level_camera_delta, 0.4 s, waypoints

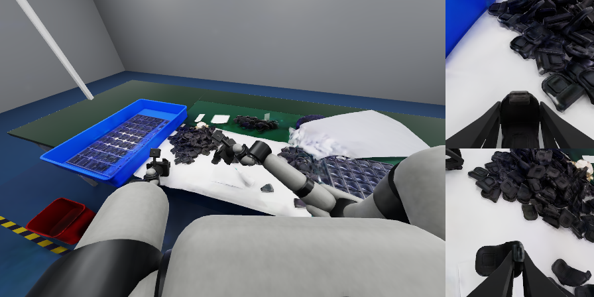R -16 459 435, -58 63 52, 51 -21 83, 8. L -310 566 452, 3 50 87, 100 0 -3, 40. Base. Camera 595, 0 70 71, 100 0 0

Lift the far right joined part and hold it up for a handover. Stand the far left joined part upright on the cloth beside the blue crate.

R501500500500500500492 L501503499499500500519 B500500500
